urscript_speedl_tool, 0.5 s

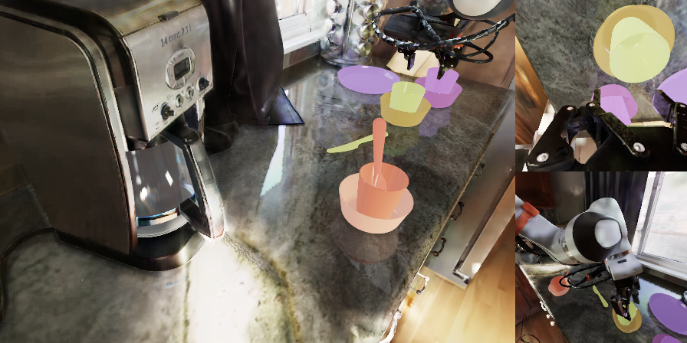R 398 295 790, 26 92 31, -72 -3 69, 68. Camera 424, 1 60 80, 100 -1 0

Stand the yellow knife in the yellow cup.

speedl(in_tool([0.135, 0.009, -0.001, 0.08, 0.43, 0.20]), a=5)
rq_move(57)
